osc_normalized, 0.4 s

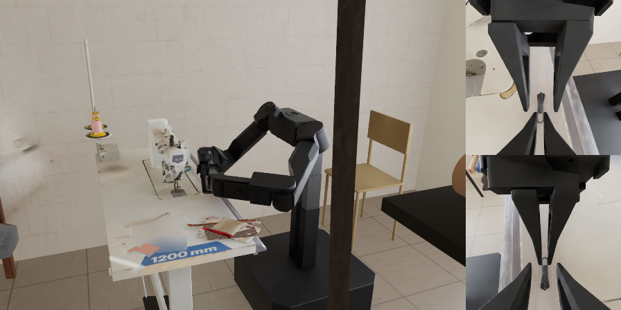R 533 49 54, 14 80 -58, 98 -17 0, 27. L 538 73 47, -14 -81 -58, -99 16 0, 7. Base. Camera 1059 1638 805, -35 -87 -34, -93 37 0

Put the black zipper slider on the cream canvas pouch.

[-0.015, -0.240, 0.009, -0.014, -0.001, -0.058, 0.45, -0.004, 0.213, 0.013, 0.001, 0.006, 0.022, 1.00, 0.000, 0.000, 0.000]
